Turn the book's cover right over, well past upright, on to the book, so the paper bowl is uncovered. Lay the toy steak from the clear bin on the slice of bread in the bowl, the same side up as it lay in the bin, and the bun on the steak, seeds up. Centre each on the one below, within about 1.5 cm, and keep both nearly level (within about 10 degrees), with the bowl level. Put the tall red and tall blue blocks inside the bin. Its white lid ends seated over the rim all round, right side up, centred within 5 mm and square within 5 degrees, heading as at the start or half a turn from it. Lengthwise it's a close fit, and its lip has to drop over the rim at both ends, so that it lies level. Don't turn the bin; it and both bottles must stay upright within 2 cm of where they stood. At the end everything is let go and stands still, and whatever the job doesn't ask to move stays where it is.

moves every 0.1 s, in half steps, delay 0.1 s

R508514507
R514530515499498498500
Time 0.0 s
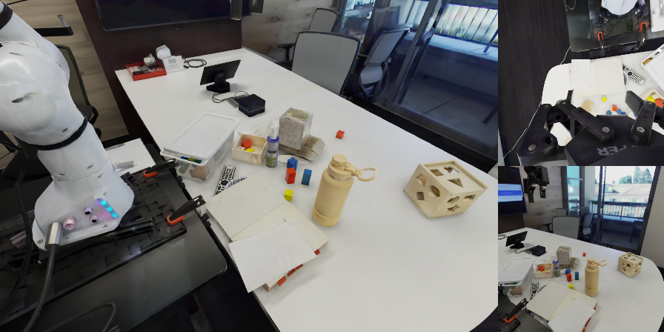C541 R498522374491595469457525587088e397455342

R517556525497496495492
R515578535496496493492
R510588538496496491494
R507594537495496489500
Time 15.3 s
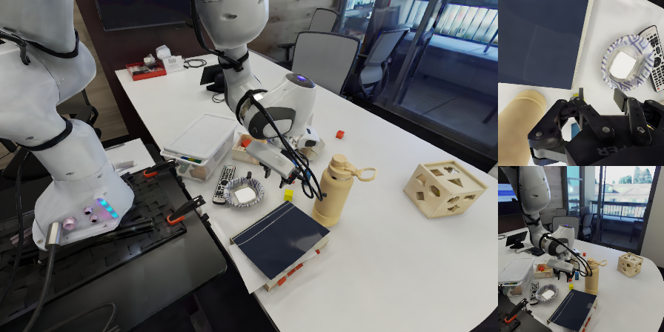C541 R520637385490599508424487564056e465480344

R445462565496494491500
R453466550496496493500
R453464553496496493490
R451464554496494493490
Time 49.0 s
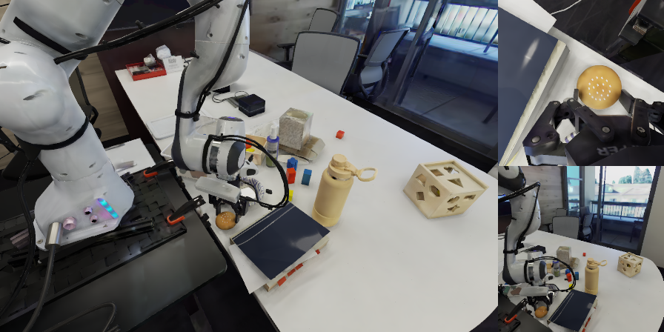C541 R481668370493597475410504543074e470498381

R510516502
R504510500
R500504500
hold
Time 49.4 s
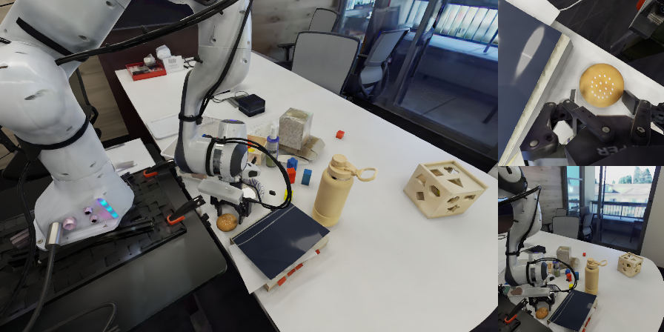C541 R483670370494596474409505542079e470500383

R500496500
R500494500
R500494500
R500494500
R500494500
R500494500
R500494500
R500494500
R500494500
R497496499
R496496497
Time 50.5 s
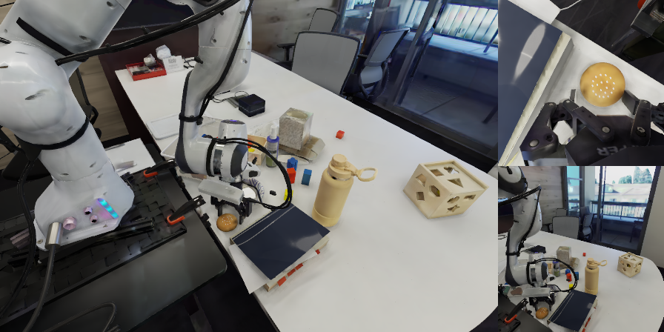C541 R483670371494597475409505542079e470501383

R495498498
R494498496
R496498497
hold
hold
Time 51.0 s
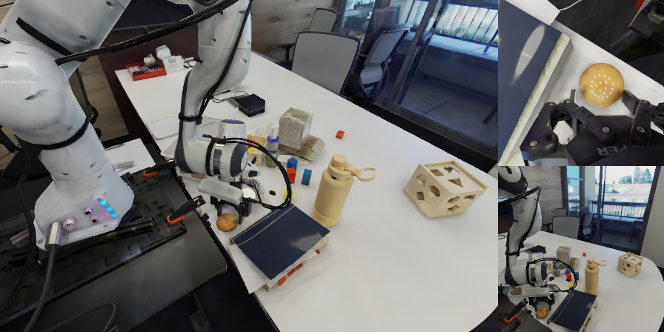C541 R483670371494597475410505542079e470500383

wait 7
R492480497
R485460496
R480420505500494500500
R480384514500490500500
R471364537500480500500
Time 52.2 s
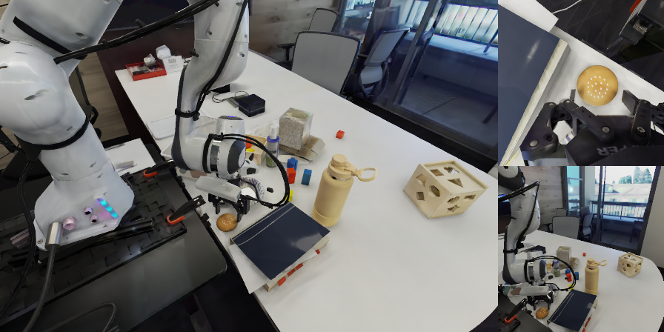C541 R482667370494597475410505543080e469497382

R463356556501472502500
R454358570501466502500
R448366575502464504500
R447390573500468504500
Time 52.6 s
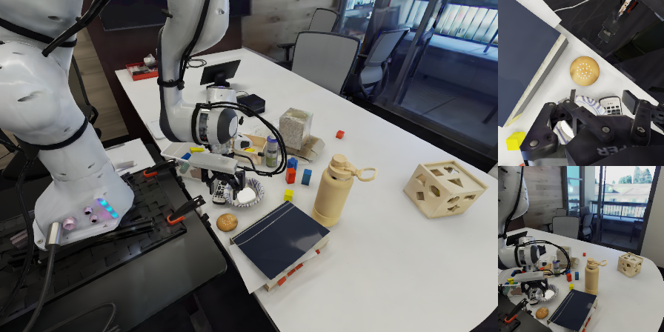C541 R477647380497597476405504530080e457478373

R450414570500470504500
R456436560501474502500
R456458564502476504500
R454472570502476504500
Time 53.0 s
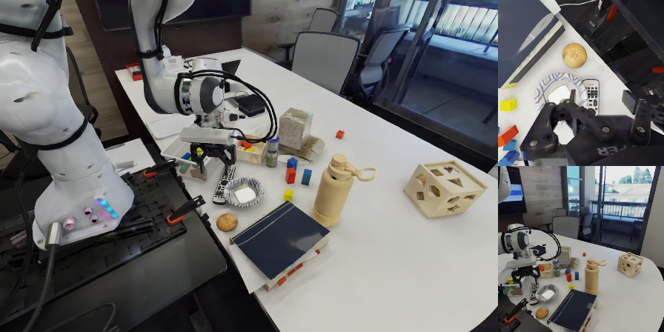C541 R471634391500597476401504515080e444467369

R453480577502476504500
R451488585502476504500
R449494590500476504500
R449500595499476503500
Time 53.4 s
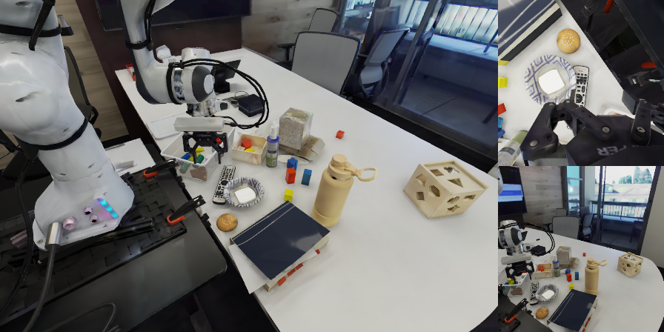C541 R464631401502597477400502503080e439465370

R466502575501482502500
R466508580501482502500
R461516584502482504500
R455522594500480504500
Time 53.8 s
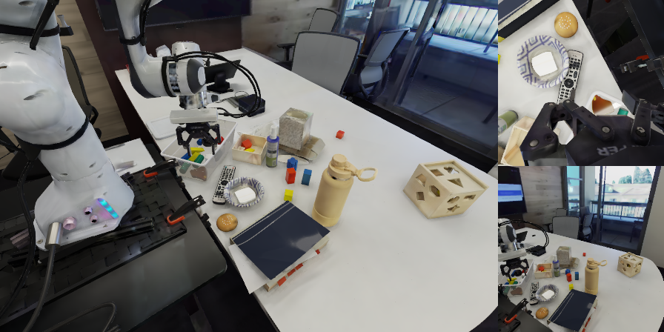C541 R458630410504597478400503493080e437465373

R461524580500486504500
R462528577498488505500
R464530572500490504500
R465530569500490504500
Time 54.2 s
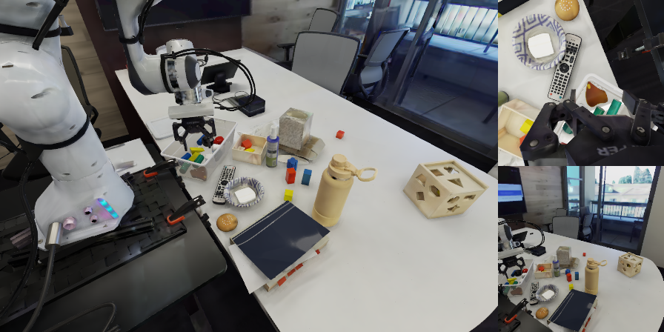C541 R453631419506598479402502483080e437467378

R467528563500492504500
R470526557499492503500
R474524551499494503500
R480522541
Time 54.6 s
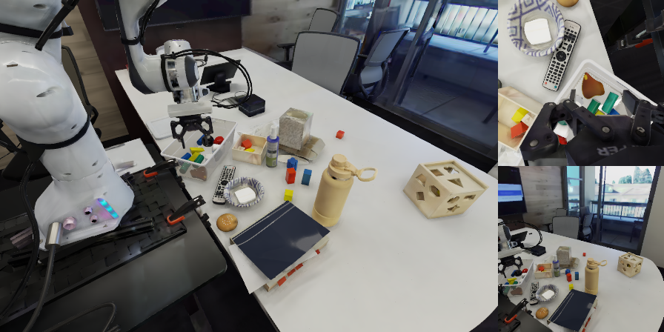C541 R450633425506598480403501478080e438469381

R481522538
R482520536499498503500
R479520538
R477520538499496503500
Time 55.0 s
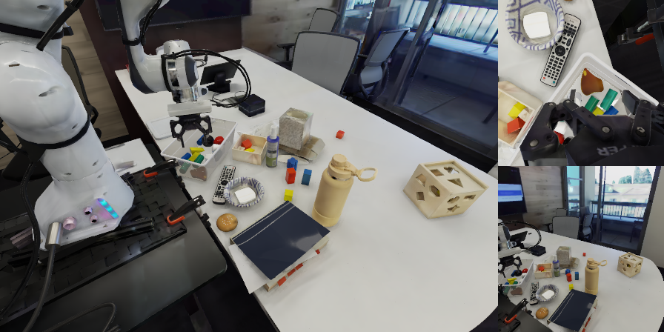C541 R449633428506598480403501476080e438470383

R479520538
R480520532
R485518528
R487518524
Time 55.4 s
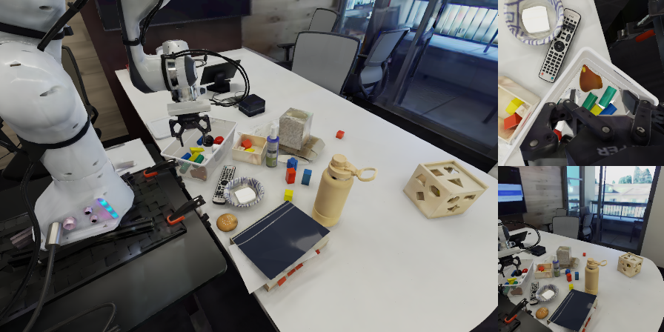C541 R447634430506598480403501474080e438471384

R488516521
R488516521
R488516521
R487516520
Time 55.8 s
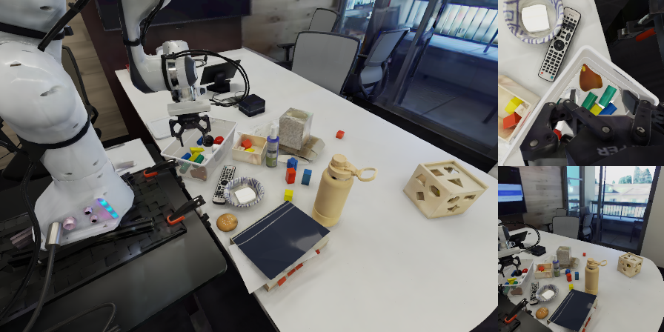C541 R447634431506598480404500474080e438471385

R491512513
R496508506
hold
R504498498
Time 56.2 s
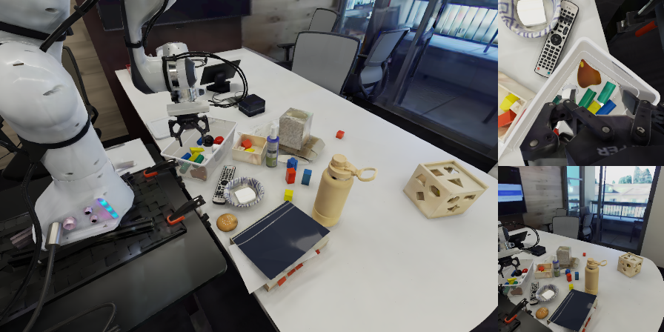C541 R445636433505598480404500474080e439473387

R504496498
R501496497
R501496497
R501496497
R499496498
R499496498
R499496498
R499496498
R499496498
R499496498
R499496498
R499496498
R500498496
R500498496
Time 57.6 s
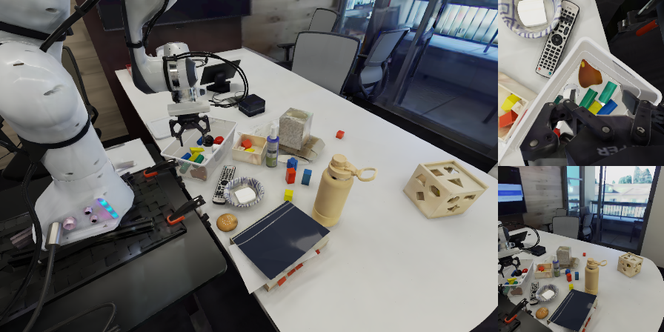C541 R446636433505598480403500475080e439473387

R498500496
hold
hold
hold
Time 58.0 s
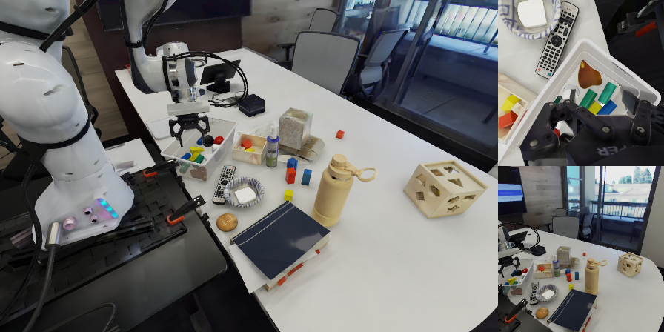C541 R446636433505598479403500474080e439473387

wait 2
R504510504
R507522510
R509550504
R508578503502498499500
R504602503
R500616504
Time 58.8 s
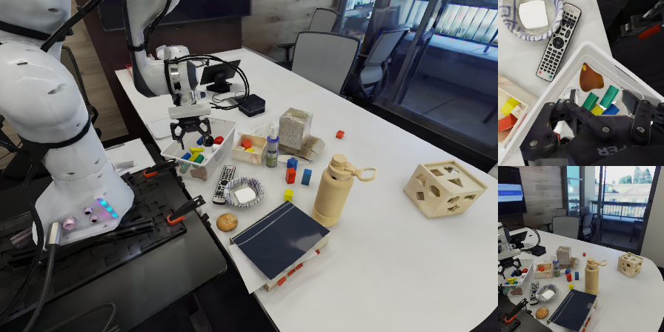C541 R447639431507598479404501473080e440475389

R497622508
R499618512
R501594515
R501586515
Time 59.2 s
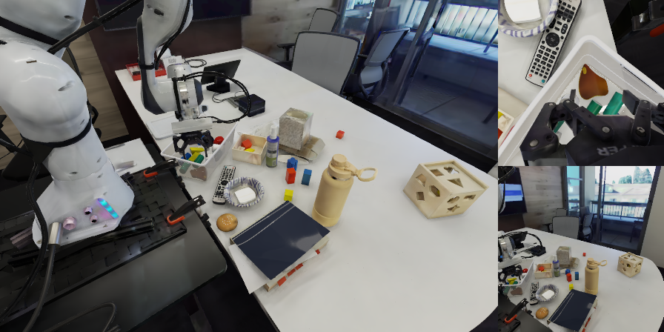C541 R447652430506597479404500473080e443484398

R501576515
R500572513
R499566512
R496562511
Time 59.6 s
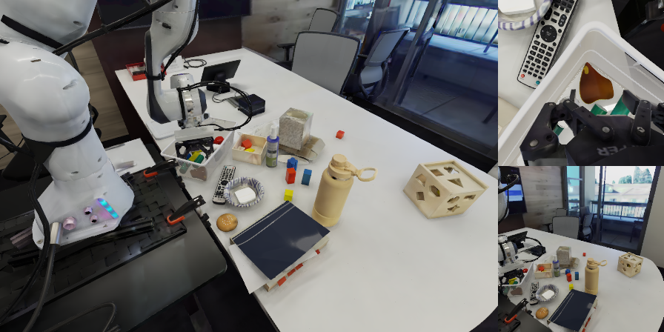C541 R447660430506597479404500473080e445491403

R496556511
R497552508
R497544508
R495542503
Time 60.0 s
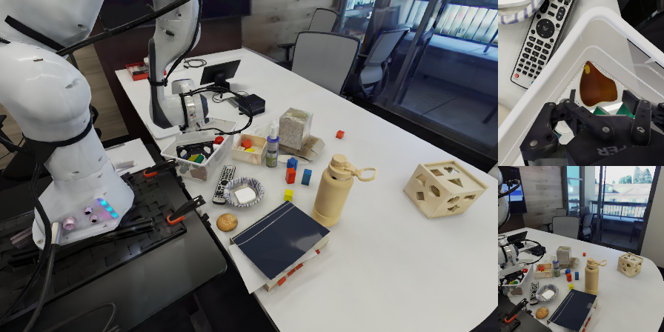C541 R447664430507597479404501473080e445494406

R493540499
R491538496
R490534498
R492530502
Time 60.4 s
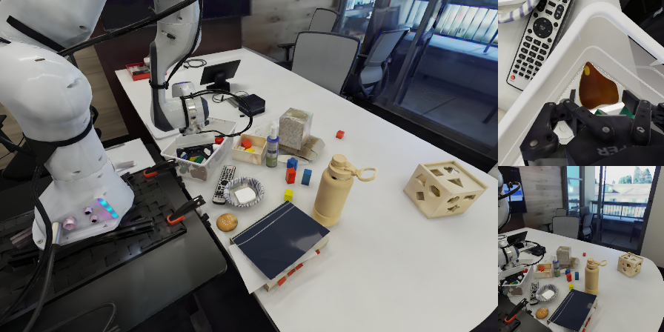C541 R447666430507597479404501473080e445496407

R493528504
R496526504
R496526504
R496526504
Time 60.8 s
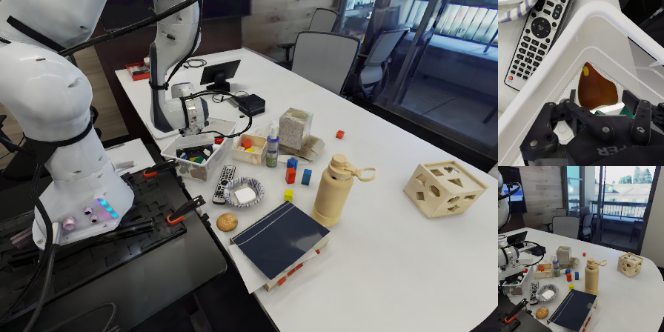C541 R447667429507597479404501473080e445497408

R495524503
R496518502
R499510503
hold
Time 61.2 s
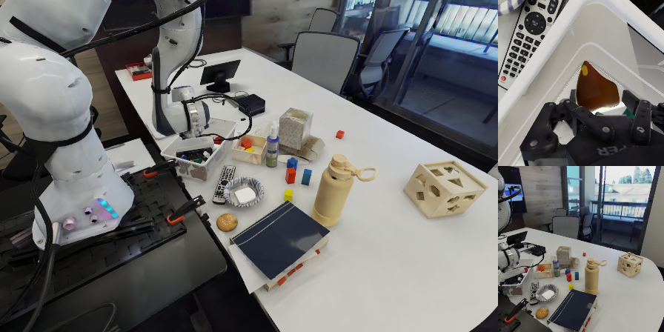C541 R446670430506598480404501474080e446500409

hold
R500494500
R499494498
R499494498
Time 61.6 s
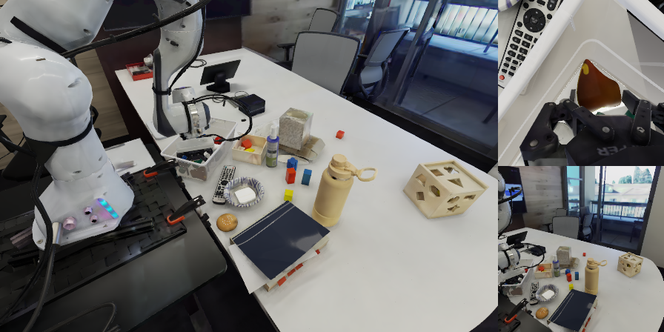C541 R447670430506598480404501474080e446501409

R499494498
R499494498
R499494498
R499494498
R499494498
R499494498
R499494498
R498496496
R497496495
R497498495
hold
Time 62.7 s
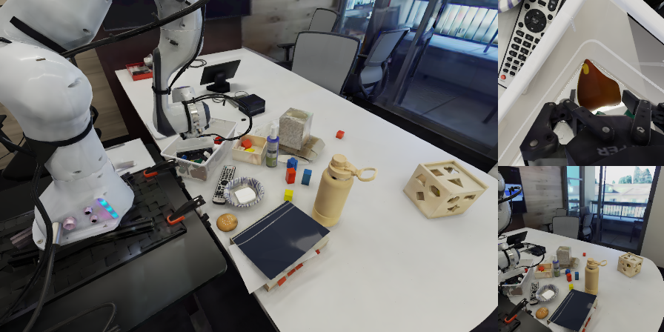C541 R446670430506598480404501474080e446500409

hold
hold
hold
R501500502500500500460
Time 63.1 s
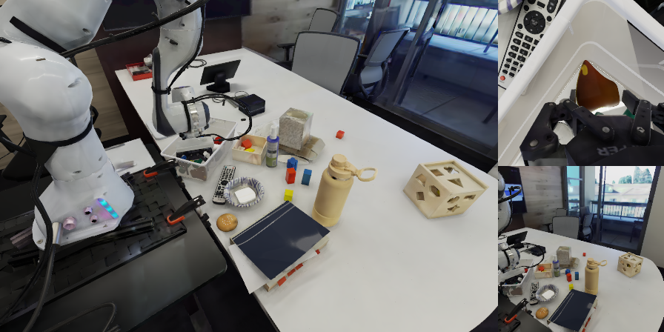C541 R446670430506598480404501474080e446500409

R501500502500500500460
R501500502500498500460
R500502500498500501460
R500502500498500501460
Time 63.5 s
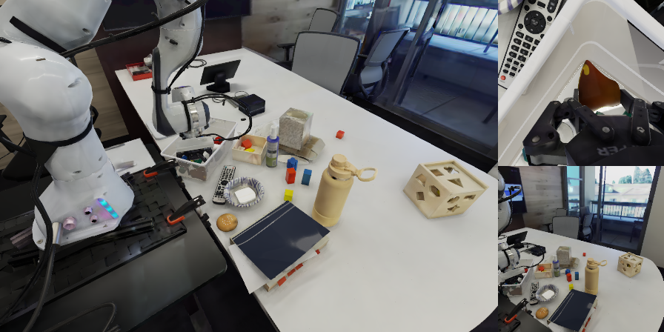C541 R446670430506598480404501474070e446500409

R502502499498500501460
hold
R504502498
R504502498
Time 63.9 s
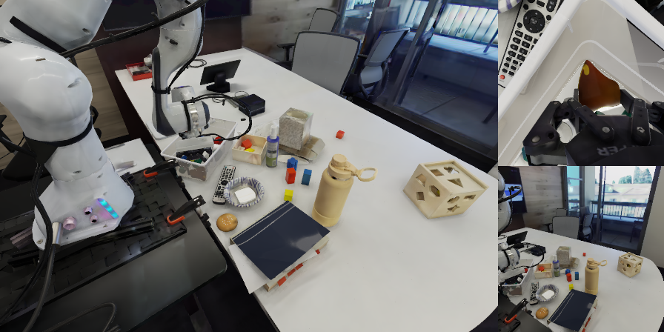C541 R446670430506598480403500474070e446500409

hold
hold
hold
R498480501
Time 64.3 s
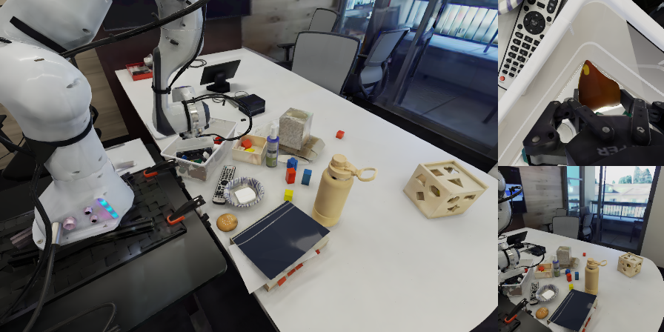C541 R446670430506598479404500474070e446499408

R493456499
R492416502
R492380502
R494352501
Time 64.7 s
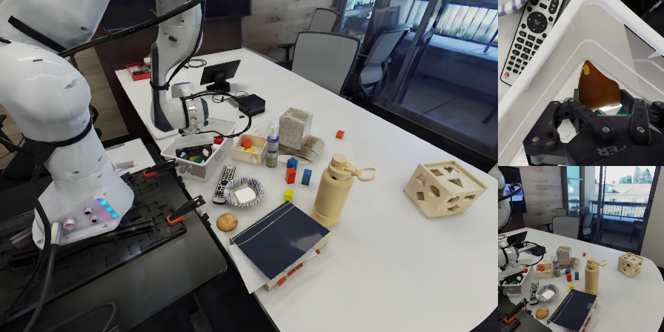C541 R445665431505598479403500474070e446495405

R496338497
R508344485
R520354477
R542388459
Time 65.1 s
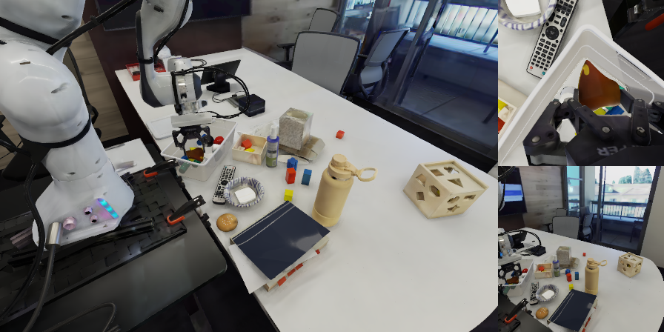C541 R446645434505598479403499474070e444480393

R560418450
R565444447
R569464445
R570474447
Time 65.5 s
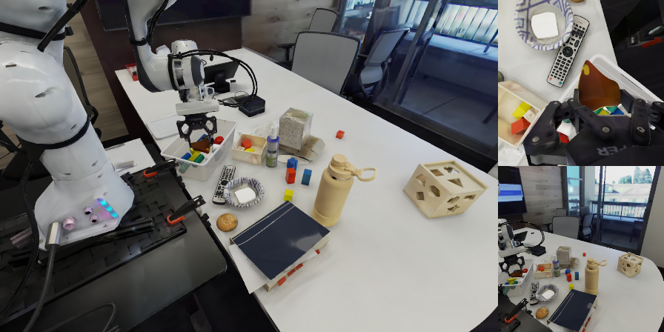C541 R455633427506597478404500474070e440471382

R572478448
R553484462
R555490463
R560494463
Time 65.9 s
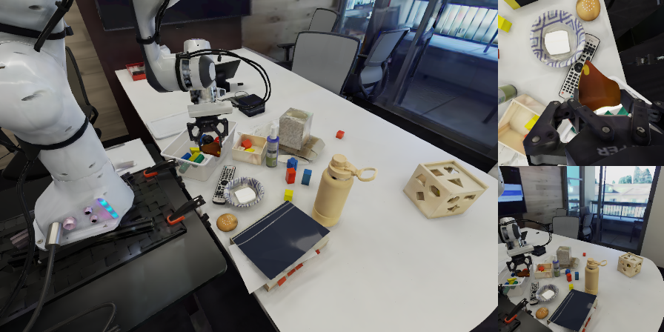C541 R466631420505597478404499474070e442469376

R571498458
R555498472505498497490
R560512477507498496490
R565526483507498496490
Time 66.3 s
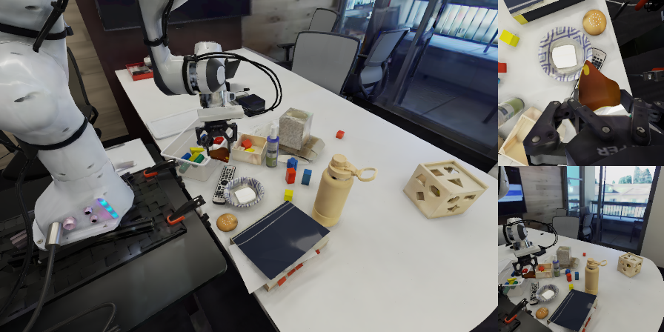C541 R474631412504597476403498474070e444469373

R570538483509498496490
R569562486508498498490
R564582488508498498490
R560594490509498500490
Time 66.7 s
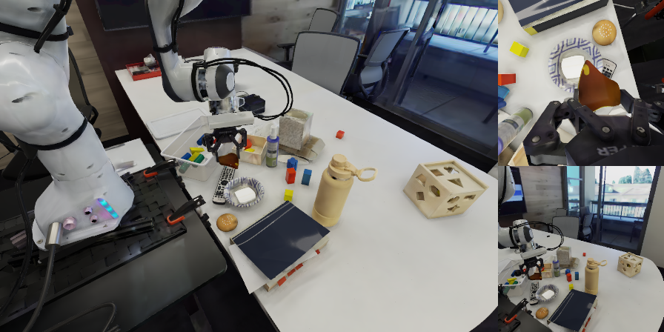C541 R481633407505597476403499474070e447470372

R544580503509498500490
R540576505508498498490
R535568507507498496490
R535564507507500496490
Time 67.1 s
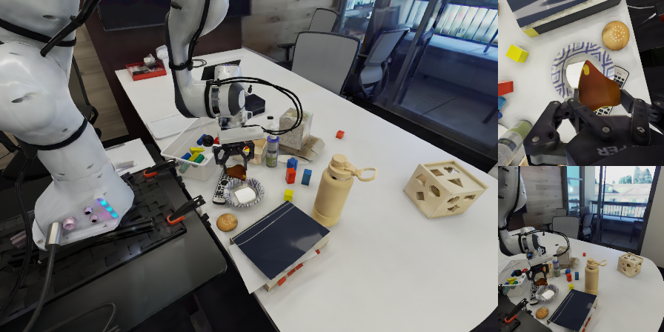C541 R488643403504597477404498473070e456478375

R532558506507502496490
R527552509507502496490
R523546511506500495490
R518534513506500495490
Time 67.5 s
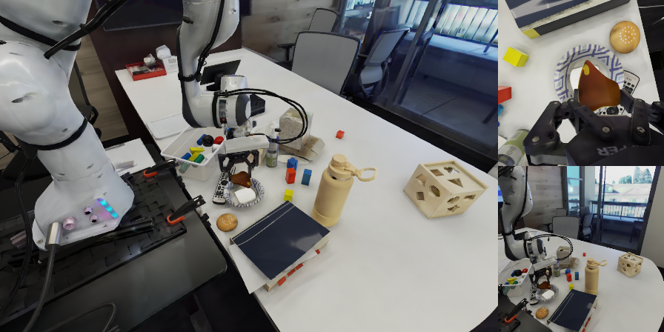C541 R492650400504597477404497473070e461484376

R513530513506500495490
R511528513506500495490
R510528511506500495490
R509530509504502496490
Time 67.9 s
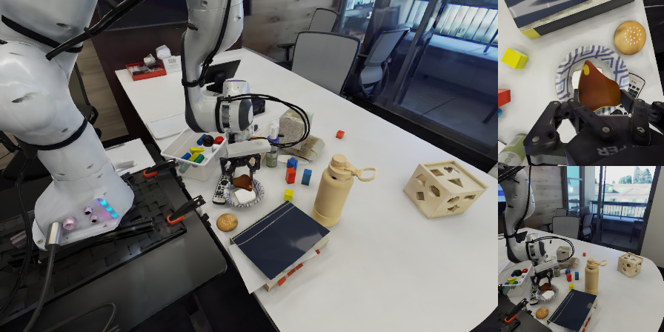C541 R493653400504597478404498473070e463486377

R508530507504502496490
R508526512506500495490
R507522514506500495490
R506516517506500495490
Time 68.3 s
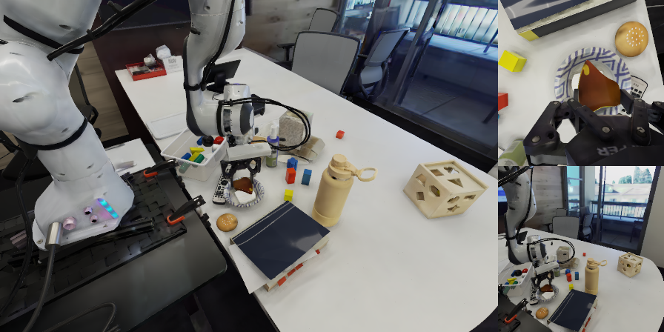C541 R493655398504597477404497473070e464488378

R504514518504500496490
R504512518504500496490
R504512518504500496490
R504512513504502496490
